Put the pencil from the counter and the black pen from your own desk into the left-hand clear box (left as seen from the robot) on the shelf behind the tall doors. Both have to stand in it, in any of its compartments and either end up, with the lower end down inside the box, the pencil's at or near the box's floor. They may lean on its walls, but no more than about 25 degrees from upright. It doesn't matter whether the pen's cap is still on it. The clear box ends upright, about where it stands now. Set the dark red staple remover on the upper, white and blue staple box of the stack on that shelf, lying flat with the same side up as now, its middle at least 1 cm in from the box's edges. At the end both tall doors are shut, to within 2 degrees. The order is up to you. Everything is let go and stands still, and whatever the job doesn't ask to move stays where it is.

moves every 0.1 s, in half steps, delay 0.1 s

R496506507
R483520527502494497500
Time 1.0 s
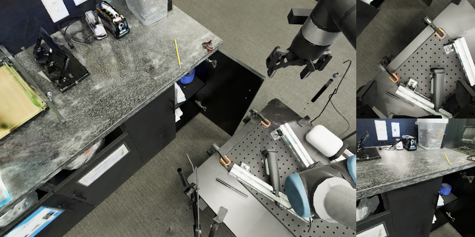C563 R582637354498600502600502497085

R465544554504488493500
R438576582509480489500
R411610603511472486500
R385646612513468482500
R361676610516464482500
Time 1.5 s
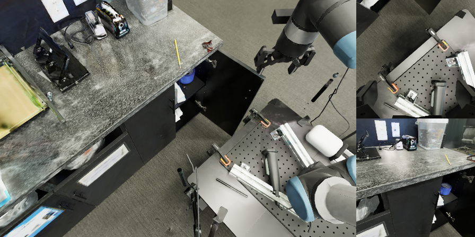C563 R575645364502600506600498504085

R387644578512470484500
R376660565514470485500
R373670547514468485500
R367684534516468486500
R372684518516468486500
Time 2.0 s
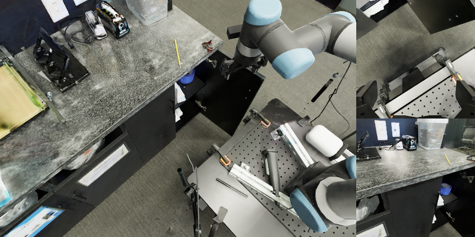C563 R557668377508599514597489520085

R389666505514472488500
R416630496511478490500
R447590491507486493500
R470554491505492496500
R486532492
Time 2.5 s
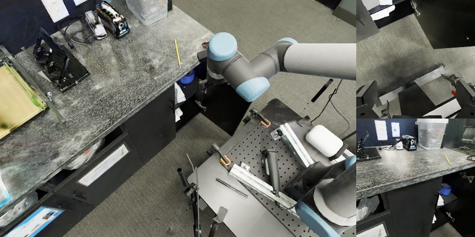C563 R541689379511597523593482532085

R495518492
R499512495
R501508494
R501506494
R502504497
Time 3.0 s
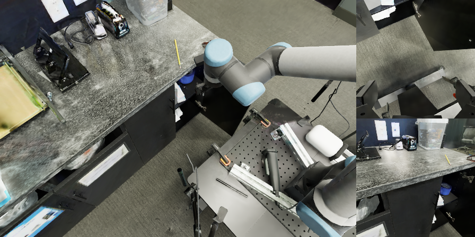C563 R540692379511596524593481532085

hold
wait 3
R495502504
R482514515502500504500
R461532533507498507500
R437554550512498512500
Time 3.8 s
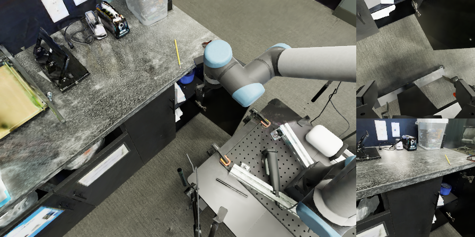C563 R539693379512596524593481533085

R413578566518496516500
R392600577522496521500
R378620580526494523500
R372638579528494527500
R372650572530494528500
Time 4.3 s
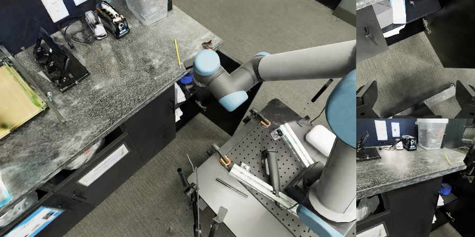C563 R527706388503594533593485533085

R376658561532492529500
R388658546531492530500
R401654531529494529500
R418644520526494527500
R434628509523494523500
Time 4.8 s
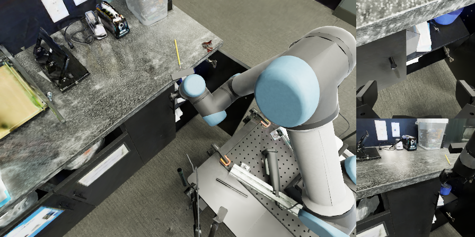C563 R509729397489588547594494535085

R448606501518496520500
R464576497514496516500
R476548497508498510500
R485526498506498506500
R491512499
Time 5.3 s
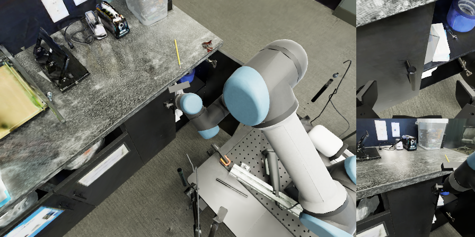C563 R502744397480582554593499536085

R493506500
R495502501
R496500502
R496498502
hold
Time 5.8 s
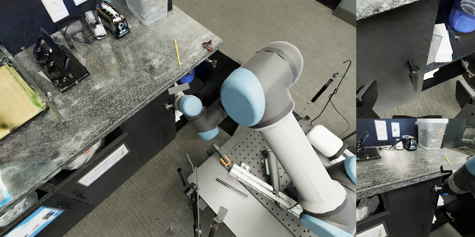C563 R502745397479581555593500536085

hold
hold
hold
hold
R499502502500506500460
R498504503500510500460
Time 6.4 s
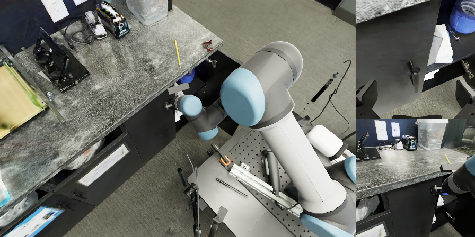C563 R501745397479581555593500537085

R496510507500520500460
R495514511500528500490
R493518515500538500460
R491522518500544500467
R489524519500548500480
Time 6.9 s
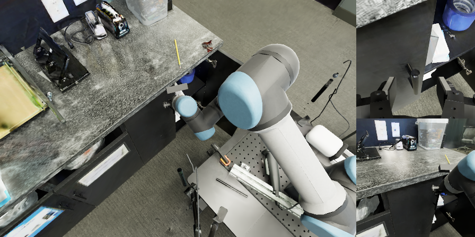C563 R501746399485581557597500526045

R489524519500550500480
R495518520500538500488
R500512523500526500500
R504508521500516500500
R505506519498508499500
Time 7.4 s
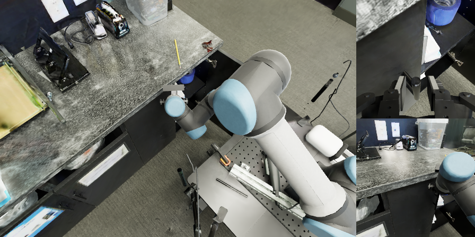C563 R499749402497581559600500505025

R513504506500510500500
R521504492500516500500
R523502488500516500500
R525502478503524499500
R527500472503528499500
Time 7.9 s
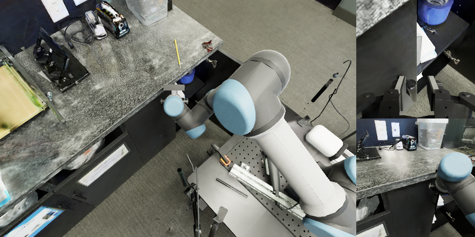C563 R501750402501581559600500499024

R528500466503534499500
R528498461503538499500
R529498459504540498500
R528498458504540498500
R527498456505538499500
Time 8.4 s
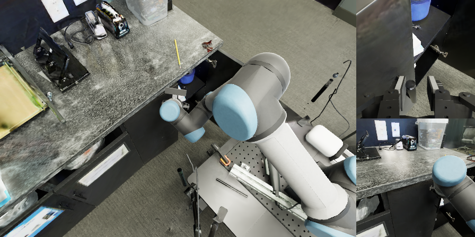C563 R504750397511580559598500482024

R527498456505536499500
R522496460505530499500
R522496460505528499500
R521496459505528499500
R521496459507526497500
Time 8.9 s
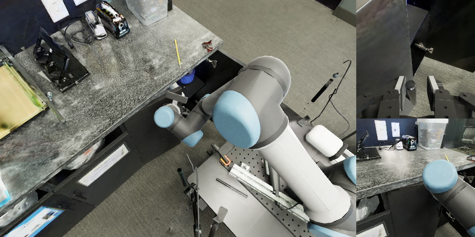C563 R508750391522578558594500465024

R520498456505528496500
R521498454505528496500
R520498456505526496500
R518496455507526497500
R515496456508524495500
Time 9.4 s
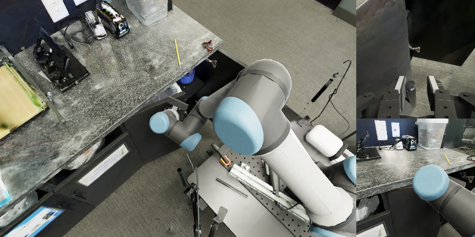C563 R510751384531576556588499452024

R514496454508524495500
R511496462507520497500
R510496461508520495500
R508496460508520495500
R508496456508520495500
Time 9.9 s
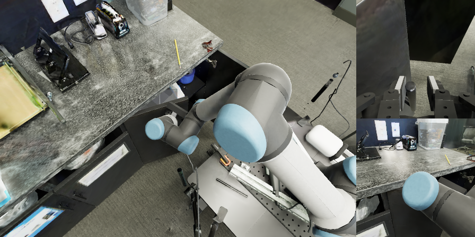C563 R513751378540574555581499442024

R507494462508518495500
R507494462508518495500
R505494461508518495500
R504496458508520495500
R504496463507518497500
